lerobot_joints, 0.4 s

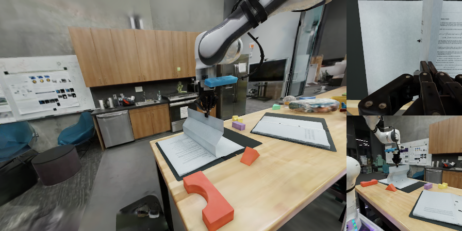R joints 0 -4 8 -120 -2 117 18, 527 66 183, -1 -1 -100, 17 99 -2, 1. Camera 152 499 369, 81 -51 -30, -56 -82 -10
{"j1.pos": -0.2, "j2.pos": -3.7, "j3.pos": 7.9, "j4.pos": -120.4, "j5.pos": -1.7, "j6.pos": 117.0, "j7.pos": 18.1, "grip.pos": 1}

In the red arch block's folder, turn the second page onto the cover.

{"j1.pos": -0.1, "j2.pos": -3.4, "j3.pos": 7.4, "j4.pos": -119.6, "j5.pos": -0.7, "j6.pos": 117.2, "j7.pos": 16.4, "grip.pos": 0}
